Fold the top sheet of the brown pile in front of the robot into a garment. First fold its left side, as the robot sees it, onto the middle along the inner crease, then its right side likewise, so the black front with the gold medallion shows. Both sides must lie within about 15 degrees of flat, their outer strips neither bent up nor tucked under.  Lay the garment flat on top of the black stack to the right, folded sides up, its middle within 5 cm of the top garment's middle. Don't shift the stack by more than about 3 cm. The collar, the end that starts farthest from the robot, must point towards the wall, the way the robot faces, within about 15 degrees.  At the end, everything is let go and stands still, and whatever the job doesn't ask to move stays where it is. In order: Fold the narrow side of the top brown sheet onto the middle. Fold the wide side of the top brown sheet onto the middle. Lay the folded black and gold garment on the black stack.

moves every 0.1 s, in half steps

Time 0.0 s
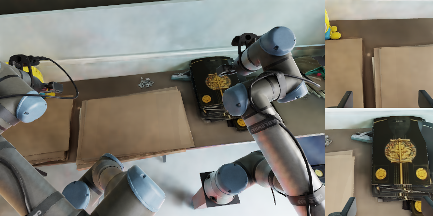C559 R566656385494589546599501511087 L382656364494588547599500511087

R480520496496500500460 L510526499494500499460
R459542489490500499460 L518552498488500499460
R426578479482500498460 L535596496478502497460
R406598475478502497470 L543622493472502497472
R392614473474502497485 L553640492468502496488
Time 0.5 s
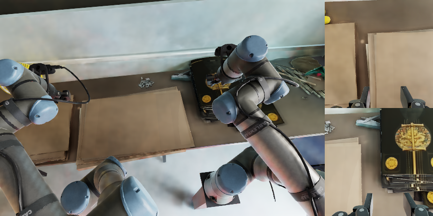C559 R552671381495593536599501510042 L388674364496594534599500510042

R392614473474502497495 L551640494468502496495
R393614471474502497500 L551638494468502496500
R391612471474502497500 L551638494468502498500
R393612471474502497500 L547636493470502498500
R392612473474500497500 L543634493472502497500
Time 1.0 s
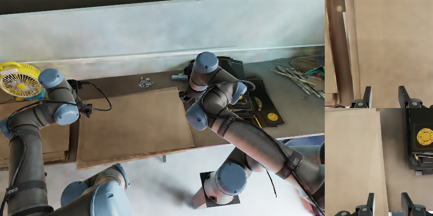C559 R527697375498599515600501508040 L400706362499600509600500508040

R398612474476500497500 L529624493478502497500
R402610474476502497500 L517616494484500498500
R428608479482502498500 L502588496492500499500
R450606484486502498500 L496564498
R483586494494500499500 L494530499
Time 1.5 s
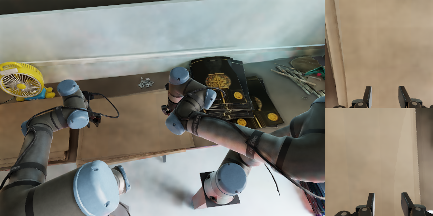C559 R510722370500600500600500507040 L402727361500600500600500508040

R498566498 L498512500
R506532501
R502512500
hold
hold
R510506501 L486508498
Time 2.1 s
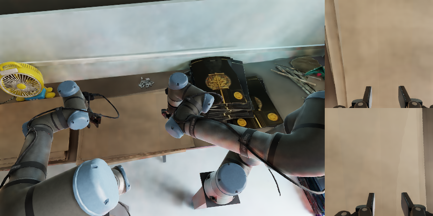C559 R510728370500600500600500508040 L402728361500600500600500508040

R522514503 L472516499
R542528505 L448530496
R552536506 L436538494
R560542505500498500500 L426542493
R560542505 L426542493500498500500
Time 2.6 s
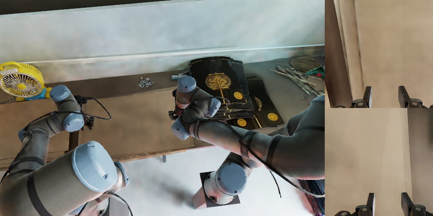C559 R520735370500600500600500508040 L389735361500600500600500508040

R548534504 L440536493
R538526502 L454528495
R518512502 L476514497
R508506501 L490506499
hold
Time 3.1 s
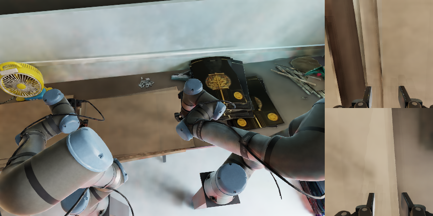C559 R526740371500600500600500508040 L382739360500600500600500509040

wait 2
L500512498500500498500
L500520498501500494500
L500530496501500492500
L500532496499500492500
L500526498
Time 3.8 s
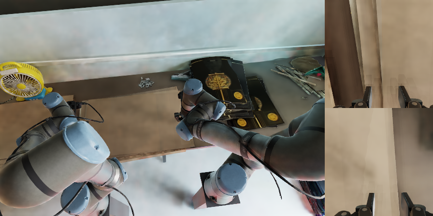C559 R526740371500600500600500508040 L382745359505600500600495509040

L498516500
L498506500
hold
L500500500500500500460
L500500500500500500460
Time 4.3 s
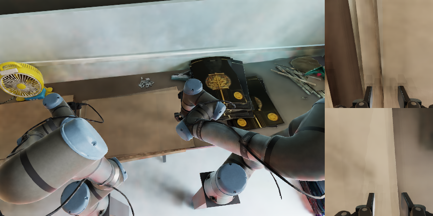C559 R526740371500600500600500508040 L382746359505600500599495509029

L500500500500500500461
L500500500500500500479
L500500500500500500493
L500500500500500500493
L500500500500500500493
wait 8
L502482500501500510493
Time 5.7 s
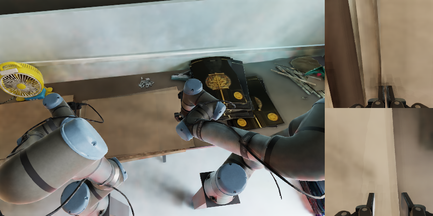C559 R526740371500600500600500508040 L382746359505600500600495509006

L506464501499500522493
L514436502497500542493
L520422502496500552493
L530414505495500560493
L536418506495500560493
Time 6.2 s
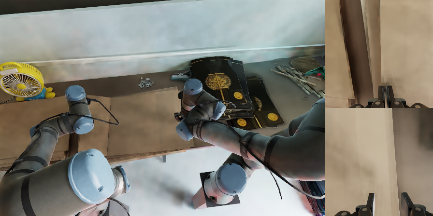C559 R526740371500600500600500508040 L386731359469595497595531508006

L545426507495500560493
L550432506495500560493
L560442507495500558493
L564448507495500556493
L562462507497502546493
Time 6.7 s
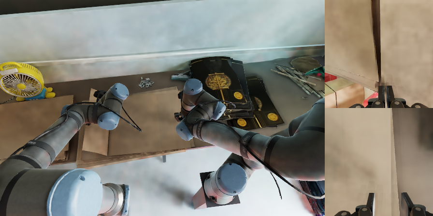C559 R526740371500600500600500508040 L397718360433574493573568506006

L558470507497502540493
L546482505498500530493
L539488507499500524493
L526496505501500510540
L518500504500500504540
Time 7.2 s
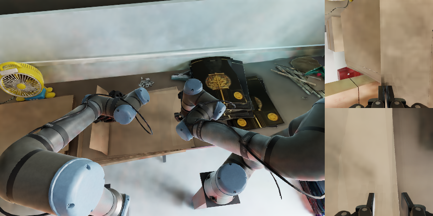C559 R526740371500600500600500508040 L408714362418556492556583505013

L508508501502500486540
L504514500503500472540
L502520500506500450537
L502522500505500442524
L508522501506500434511
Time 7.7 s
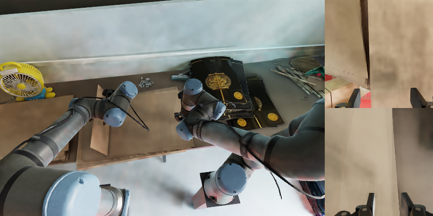C559 R526740371500600500600500508040 L409718362439579494579561507070

L514524502506500432500
L538520504508500430500
L556516507508500432500
L584510508507500442500
L598508508504500452500
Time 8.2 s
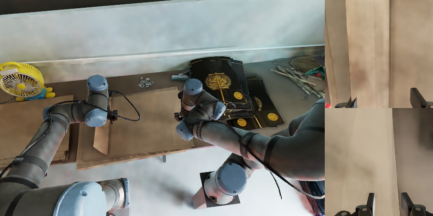C559 R526740371500600500600500508040 L421723363486599499599514509069

L614512509502500468500
L615514512503500478500
L617522512501502490500
L615526512
L605514500502512502483
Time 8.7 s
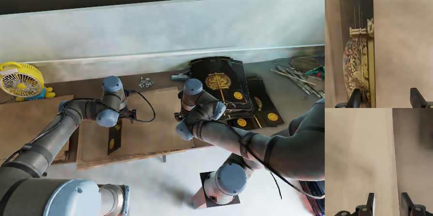C559 R526740371500600500600500508040 L447727365499600499600501508069

L592498489501520506483
L570466470503540512484
L557446456502554518500
L537440456504554519500
L529448463502544514500
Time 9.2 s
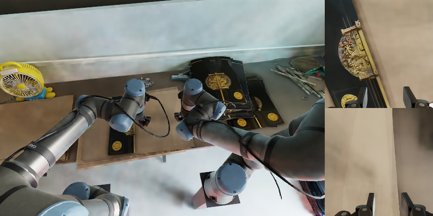C559 R526740371500600500600500508040 L461719357489599503596512475052

L512470481501522506500
L507484493500510502500
hold
hold
hold
hold
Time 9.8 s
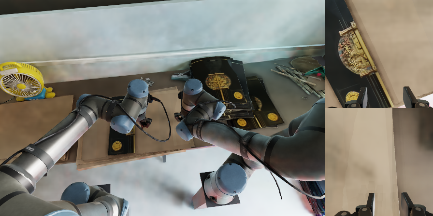C559 R526740371500600500600500508040 L462716355487599504594514468052

R502506500 L505496489505510507482
R504512500500500504500 L511492477509520511482
R508522499499500506500 L519484456516540520484
R510528499499500508500 L524480446519552524500
R508526499499500506500 L528476437523560527500
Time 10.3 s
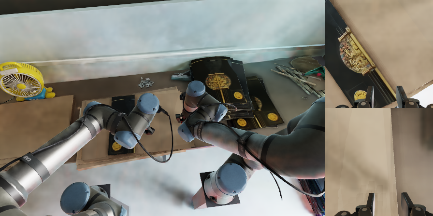C559 R528744371496600499600504509040 L466713347477596519580529447034

R506522501 L527476439523558527500
R502514500 L528484437525554527500
R500512500 L528490437527552527500
R500504500 L528514435531546526500
L530532437535540524500
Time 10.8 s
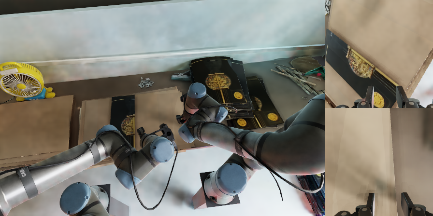C559 R528747371495600499600505509040 L473712333472582550544557430034

R500500500500500502460 L530560435542530521500
R500500500500500502460 L528572435544526519500
R500500500500500500462 L528582433546524520500
R500500500500500500478 L530582435546524520500
R500500500500500500493 L530582433546524518500
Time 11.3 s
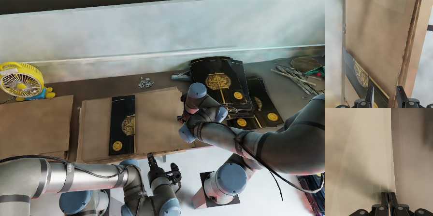C559 R528747371495600499600505509006 L480729318474554580519584450034

R500500500500500500494 L528580433546524518500
R500500500500500500494 L523566444539520515500
R500500500500500500494 L519550460529514511500
L510524481513506506500
L505510493506502503500
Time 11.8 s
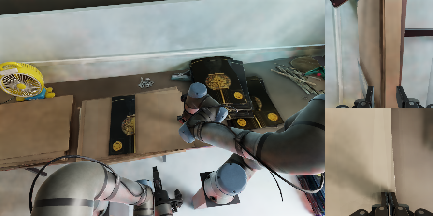C559 R528747371495600499600505508006 L484741308481531593506595469034

hold
hold
hold
hold
R498482500501500490494
R498462500502500482494
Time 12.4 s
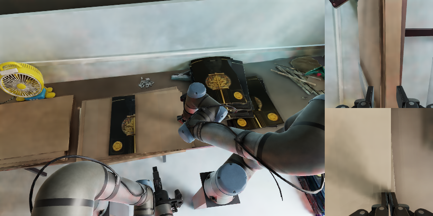C559 R528746371496600499600504509006 L484741308481531593506595470034

R495430495504500464494
R495414491505498454494
R494406481506496446494
R499410474507496444494
R496420465507494442494
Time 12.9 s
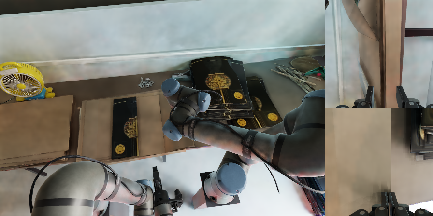C559 R527726367536593504593464510006 L484741308481531593506595470034

R492428465507494442494
R474444467507494444494
R459452471509496445494
R444464479508498451494
R439468487507500455494
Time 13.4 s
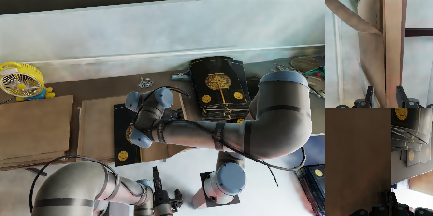C559 R519714360572569510568427510006 L484741308481531593506595470034

R443478491504500464494
R449484492504500470494
R464492494502500482540
R474496497501500490540
R490504499499500508540
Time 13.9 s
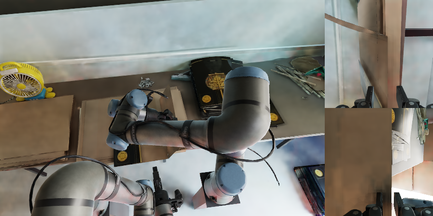C559 R511711359583555512555417508019 L484741308481531593506595470034

R496510500498500520540
R502516500495500542539
R502520500492500551526
R498522500491500563515
R492526497490500565500
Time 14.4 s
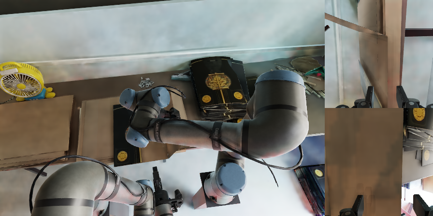C559 R509716359557582508581443512070 L484741308481531593506595470034

R474522495490500567500
R461520493490500567500
R433512490491500561500
R415508488491500555500
R395504484493500539500
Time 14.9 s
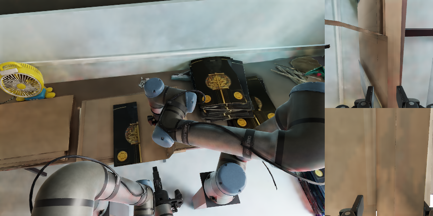C559 R496719357511599501598489515070 L484741308481531593506595470034

R389504483497500528500
R383508482498500514500
R383512482499500508500
R385520482
R387524483
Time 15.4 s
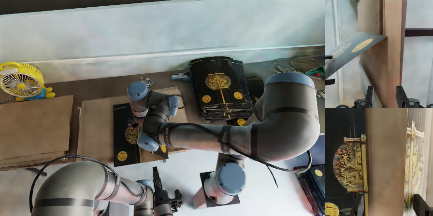C559 R469722353500600500599500515070 L484741308481531593506595470034

R393522483
R399516482
R428484481
R452454480
R500410484500502500517
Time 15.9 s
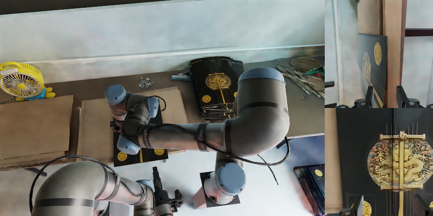C559 R452719349501600500599499515071 L484741308481531593506595470034

R530386487500504502517
R563368493500504502516
R577370497500504500500
R570394500
R554418500500504500500
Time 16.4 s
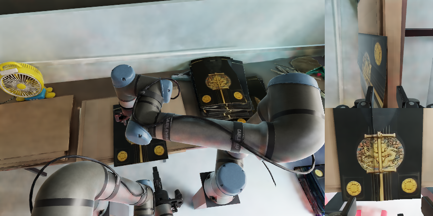C559 R466692347500600500599500512087 L484741308481531593506595470034

R528460501
R512482501
hold
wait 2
R528492503 L503502506
R553484508 L507504513
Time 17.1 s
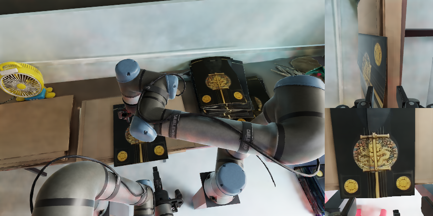C559 R471688348500600500599500511087 L485741309481531593506595470034

R601470514 L511508527500502500500
R627464519 L512510536
R647458521 L513512540
R645458521 L513510540
R647458521 L512510538
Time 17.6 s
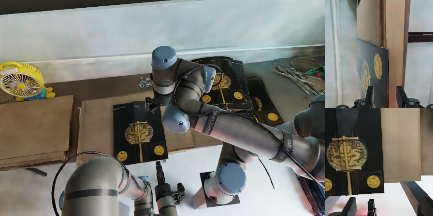C559 R500679353500600500599500511087 L488743316482531593506595470034

R647458521 L508510537500502500500
R647458521 L502510532
R645456521 L498510532
R645456521 L496508530
R645456521 L495508530
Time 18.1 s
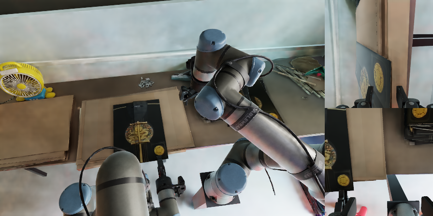C559 R534670358500600500599500511087 L489745324483531594506595470034

R645456521 L493506523
R645456521 L494504517
R619466516 L497502508
R591474513 L498502504
R545486507 L498502500500500500465
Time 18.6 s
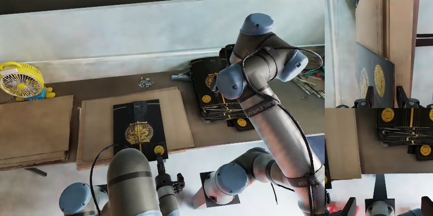C559 R561662362500600500599500511087 L488746327483531594506595470033

R518494504 L498500502500500500465
L500500500500500500467
L498500500500500500484
L498502500500500500489
L500500500500500500489
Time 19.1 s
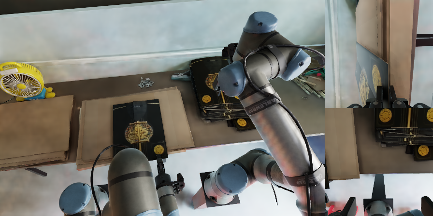C559 R562661362500600500599500511087 L488746327483531594506595470010

L500500500500500500489
hold
hold
hold
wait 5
R526496503 L500486502
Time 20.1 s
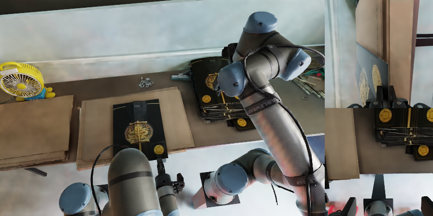C559 R562661362500600500599500511087 L488746327483531594506595470010

R554494506504500500500 L500470502
R600490510506500501500 L499444506
R623488515510500501500 L499430508
R641486517510500501500 L498416514
R641484517510500501500 L496412516502500502492
